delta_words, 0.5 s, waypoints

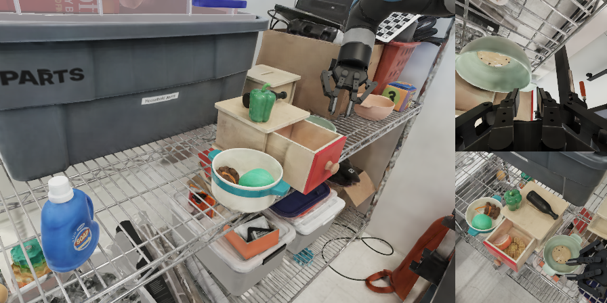R 293 245 656, -24 73 -64, 96 6 -29, 26. Camera 346, 5 51 86, 100 -9 0

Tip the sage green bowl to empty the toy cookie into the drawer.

R right 6 down 8 away 1 tipnear 2 cw 1 tipright 1
